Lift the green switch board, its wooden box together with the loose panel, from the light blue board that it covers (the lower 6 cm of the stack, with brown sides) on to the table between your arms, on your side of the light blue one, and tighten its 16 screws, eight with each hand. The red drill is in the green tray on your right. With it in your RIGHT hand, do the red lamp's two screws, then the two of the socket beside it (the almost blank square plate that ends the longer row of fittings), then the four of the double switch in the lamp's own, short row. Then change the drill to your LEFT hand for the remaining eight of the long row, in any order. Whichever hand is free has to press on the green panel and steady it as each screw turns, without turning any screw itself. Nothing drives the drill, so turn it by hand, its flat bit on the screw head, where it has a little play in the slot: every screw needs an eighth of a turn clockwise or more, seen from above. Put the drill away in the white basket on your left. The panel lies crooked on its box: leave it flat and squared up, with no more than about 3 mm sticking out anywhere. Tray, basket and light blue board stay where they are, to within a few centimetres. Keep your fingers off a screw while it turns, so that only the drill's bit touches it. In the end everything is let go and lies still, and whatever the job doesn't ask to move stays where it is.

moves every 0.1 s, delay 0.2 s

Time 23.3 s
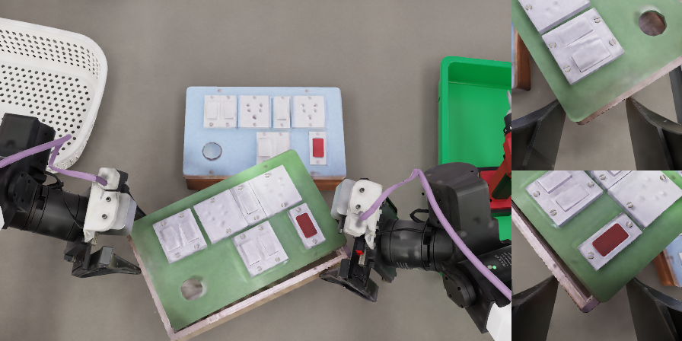C567 R529703303417551522525499597072 L470703304586550489488499401063

R466509470504482517500 L527514499513508483500
R466508480506482518505 L528513508515507482500
R466506486507482519500 L529514513515507482500
R465502488508482519500 L528511515515507482500
R465495488509482519500 L528506515516507482500
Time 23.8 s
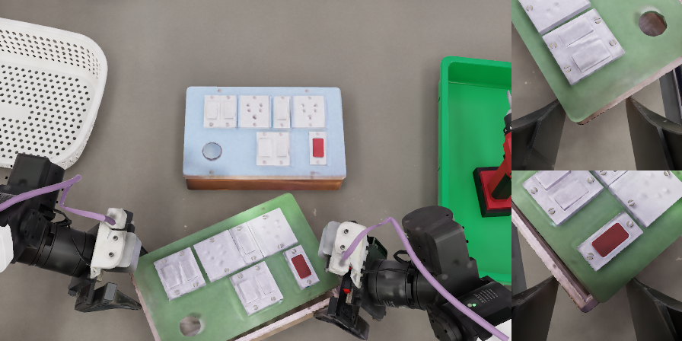C567 R529717296418554519525504597072 L469716298585551486487494401063

R465484489510482520500 L528496516517507481500
R465477489510482520500 L528490515517506481500
R465472489510481521500 L528485514516506482500
R464470488510481521500 L527483513515506482500
R464469487509481521500 L527482512514507482505
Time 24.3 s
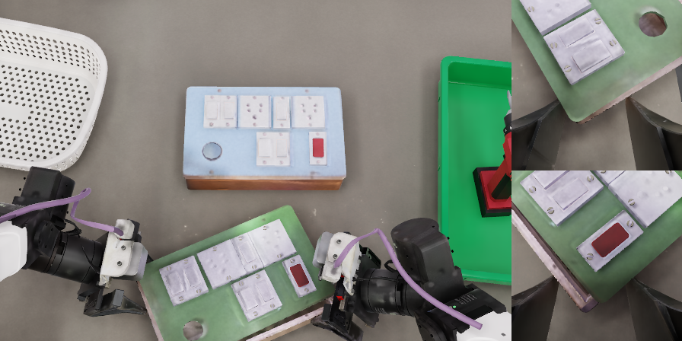C567 R529728296419556519526505596072 L470726298585551486487495401062

R464469486509480521500 L528482511513507482500
R464469485508480521500 L528482509512507482500
R465470484507480521500 L528482508511507481500
R471479484505483517500 L524487504509506485500
R476487485503487513500 L519493501507505488500
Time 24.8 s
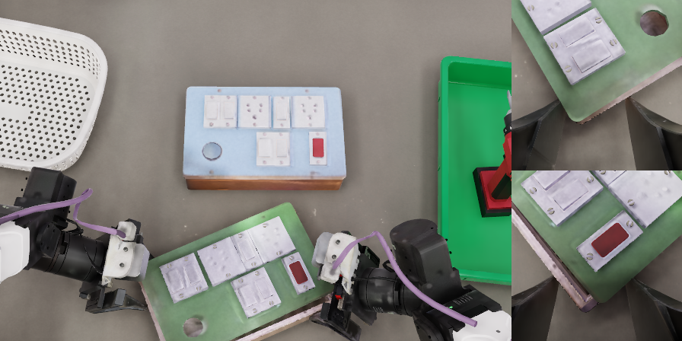C567 R529730298419555521527502596072 L469729300584553488486499401062

R483493487501490509514 L514497497505504492517
R490499489500494505508 L509500493502503496517
R497500491500497503505 L504500490500503498514
R506501494500501500500 L497502487497502501500
R517500491 L485501489497502501500
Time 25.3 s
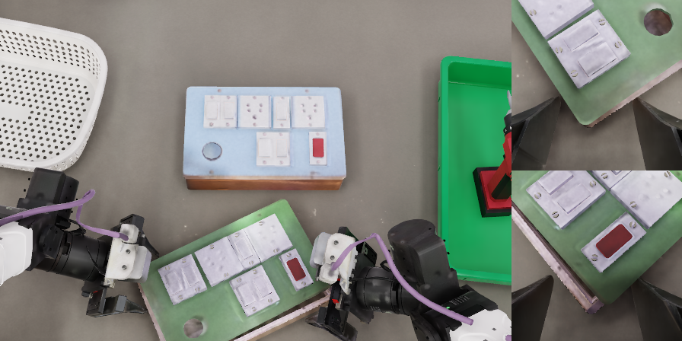C567 R528730298418554521526501597081 L470730301584553488486501401078

R528499487 L474500493
R537498483 L465496497
R539498478497497499500 L462491498
R526503475495495499500 L475492492500504501500
R513505476495494500500 L487496487499505501500
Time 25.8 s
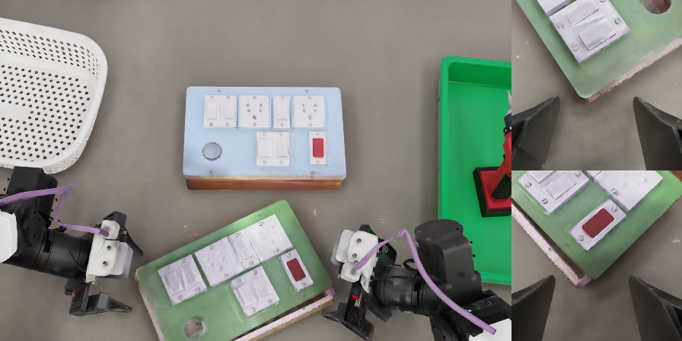C567 R535726299419552527530498595079 L462730302584553489487500401078

R501503482496494501500 L496500484498505502500
R498500489498495501500 L498502487498504502500
R498499492499497501500 L498503490498503503500
R498498494500497502500 L499503491498503503500
R498498497 L498503492498502503500
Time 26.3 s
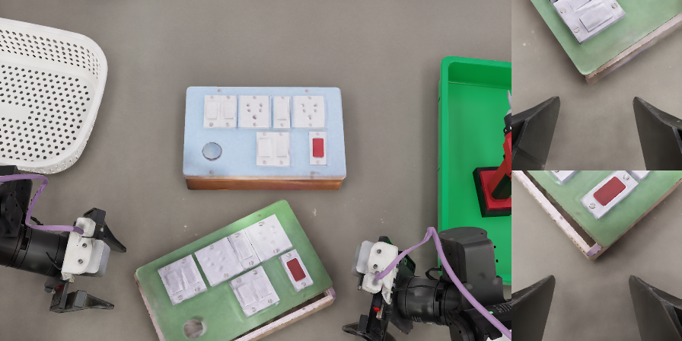C567 R540728294419555522528502596079 L458727302585551488485502401078

R499498498 L498503494498501503500
L498503495
L499502496
L500501497
L501501497
